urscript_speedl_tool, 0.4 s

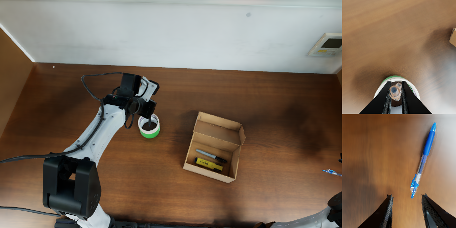R 662 757 163, 29 95 13, -1 13 -99, 35. L -78 700 387, 34 83 45, 87 -9 -49, 12. Camera 848, 0 89 45, 100 0 0

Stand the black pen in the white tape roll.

speedl(in_tool([0.047, 0.001, 0.029, -0.13, 0.06, 0.19]), a=5) # right
rq_move(161) # right
speedl(in_tool([-0.022, -0.001, 0.025, 0.00, 0.00, -0.01]), a=5) # left
rq_move(233) # left
